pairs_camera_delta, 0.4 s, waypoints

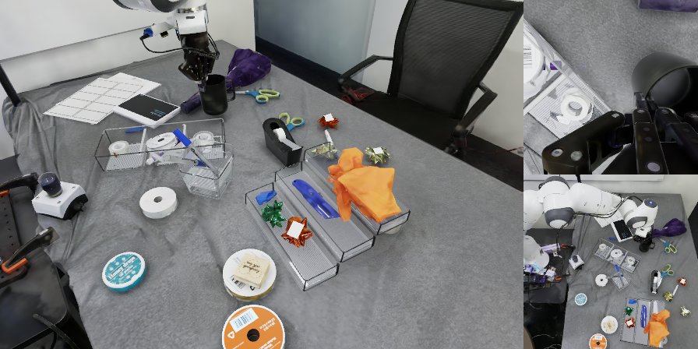R -170 -252 968, 5 76 64, 57 -55 61, 4. Camera 572, -3 -75 -66

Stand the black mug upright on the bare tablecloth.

position x=+9 y=+13 z=+18 rotation rx=+1.1 ry=-1.9 rz=+0.7 grip=-4
